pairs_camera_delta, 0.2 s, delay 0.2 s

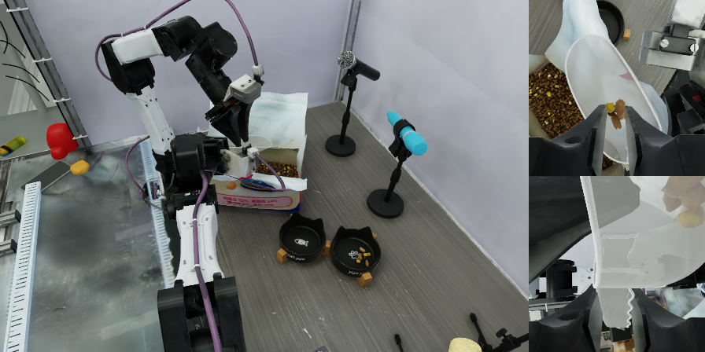R -147 -81 820, 15 -57 81, 12 82 56, 26. L -50 -84 782, 56 81 18, -63 56 -54, 16. Camera 843, 0 -70 -72

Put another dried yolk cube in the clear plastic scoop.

R: position x=+0 y=+0 z=+0 rotation rx=+0.0 ry=+0.0 rz=+0.0 grip=-26 | L: position x=+3 y=-9 z=-16 rotation rx=-0.9 ry=-0.5 rz=-0.6 grip=-1
